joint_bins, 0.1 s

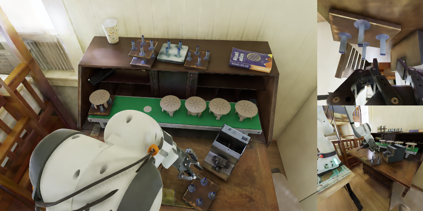R joints -59 13 30 -143 -78 123 149, 311 -356 77, -32 -70 -63, 91 -41 0, 40. Camera -18 -202 947, 64 -1 -77, -6 -100 -4

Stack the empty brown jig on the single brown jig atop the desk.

128 129 128 128 127 128 129 118
